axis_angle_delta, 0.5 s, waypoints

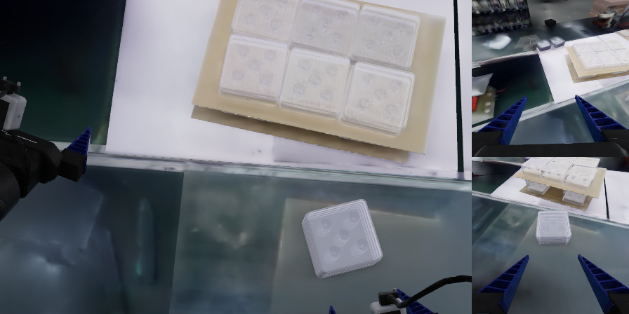R 234 -168 97, 73 24 -64, 31 -95 1, 103. L 441 307 227, 79 -24 -56, -28 -96 2, 103. Camera 132 21 1118, 29 2 -96, 8 -100 0

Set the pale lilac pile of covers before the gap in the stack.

right position: 2.4 0.6 -3.0; rotation: 0.14 0.40 0.91 0.6
left position: 1.7 -6.3 -1.8; rotation: -0.86 0.04 0.51 15.7; gripper: 8.9
